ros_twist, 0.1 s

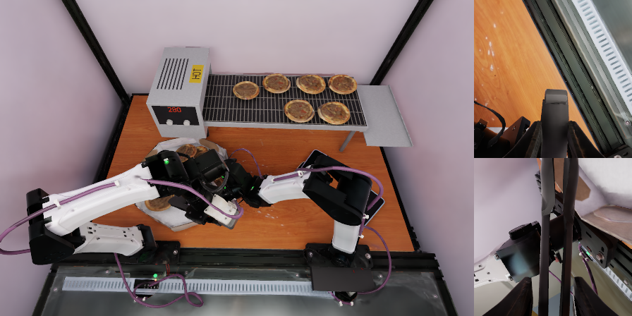R 102 154 122, -36 87 -34, -22 -43 -88, 27. L 58 63 194, -21 -40 -89, -89 46 0, 17. Camera -147 1 851, 52 2 -85, 2 -100 -2

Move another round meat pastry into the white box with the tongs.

right_twist: {linear: {x: -0.003, y: 0.001, z: -0.002}, angular: {x: 0.01, y: -0.02, z: -0.01}}
right_gripper: {position: 0.026}
left_twist: {linear: {x: 0.000, y: 0.000, z: 0.000}, angular: {x: 0.00, y: 0.00, z: 0.00}}
left_gripper: {position: 0.011}
